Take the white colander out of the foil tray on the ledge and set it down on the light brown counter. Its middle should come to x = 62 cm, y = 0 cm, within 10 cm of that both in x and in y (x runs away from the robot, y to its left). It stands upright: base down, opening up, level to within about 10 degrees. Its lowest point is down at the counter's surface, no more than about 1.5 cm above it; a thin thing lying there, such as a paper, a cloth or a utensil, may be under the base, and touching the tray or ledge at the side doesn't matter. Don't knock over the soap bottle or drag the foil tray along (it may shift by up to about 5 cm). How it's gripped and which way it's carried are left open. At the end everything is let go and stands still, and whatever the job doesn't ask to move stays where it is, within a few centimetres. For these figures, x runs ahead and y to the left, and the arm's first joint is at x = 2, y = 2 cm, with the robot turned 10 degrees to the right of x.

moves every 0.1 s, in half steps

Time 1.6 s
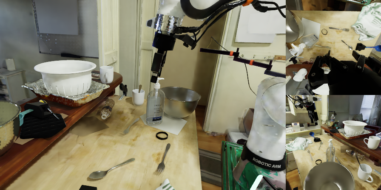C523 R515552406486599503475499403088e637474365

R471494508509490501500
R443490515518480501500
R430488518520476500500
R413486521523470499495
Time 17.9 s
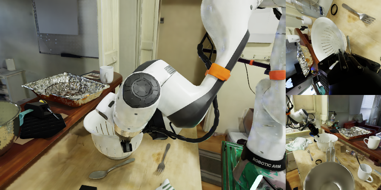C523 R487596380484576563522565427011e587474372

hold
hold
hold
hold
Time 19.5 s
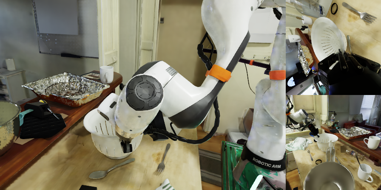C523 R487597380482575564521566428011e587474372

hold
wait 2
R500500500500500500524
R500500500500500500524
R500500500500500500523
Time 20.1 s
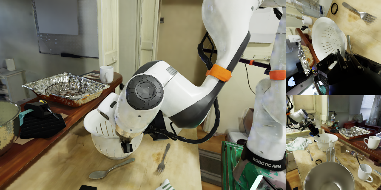C523 R487596380482575564521566428026e587474372

R500502500500500500513
R503504501
R503506501
R501504502
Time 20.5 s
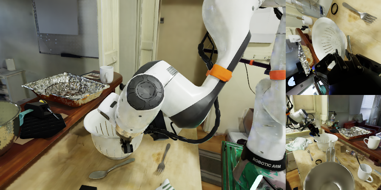C523 R487596380482575564521566428035e587474372

hold
hold
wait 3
R505476476500500500518
R511450454500500500518
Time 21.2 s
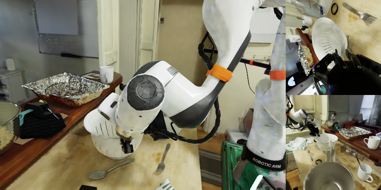C523 R487596380482575564521566428043e588473371

R517410432499500498531
R525376420499500498521
R521394441501500497513
R518428466
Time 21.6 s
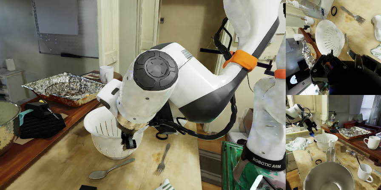C523 R488582369479575563519566428069e596471367

R516468491502500495500
R513494501501502491500
R512504504500502489500
R509504501499502492500
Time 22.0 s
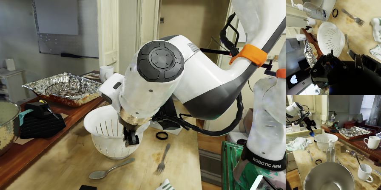C523 R490580369480574564520567428069e600471366

hold
hold
R495498498
R495498498
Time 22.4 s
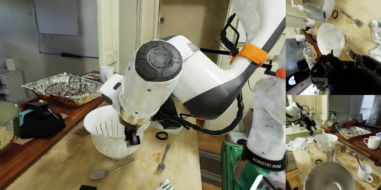C523 R491580369482575564521566428069e599471366

R495498498
R495500498
R497502497
hold
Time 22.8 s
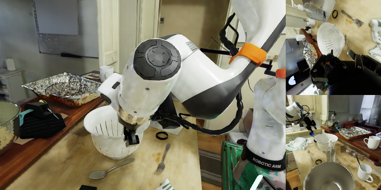C523 R490580369482575563521566428069e599471366

hold
hold
hold
hold
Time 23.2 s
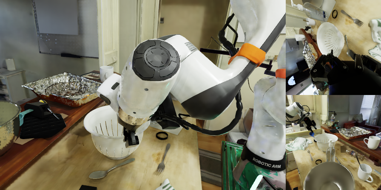C523 R490580369482575563521566428069e599471367

hold
hold
hold
hold
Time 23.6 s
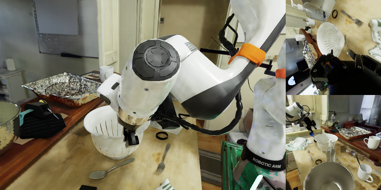C523 R490580369482575563521566428069e599471367

hold
hold
hold
hold
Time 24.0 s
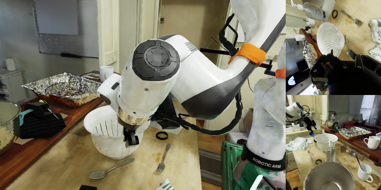C523 R490580369482575563521566428069e599471367

hold
hold
hold
hold
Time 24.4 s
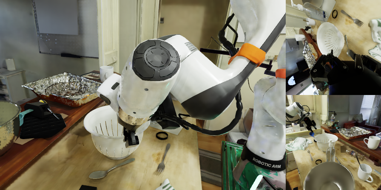C523 R490580369482575563521566428069e599471367

done
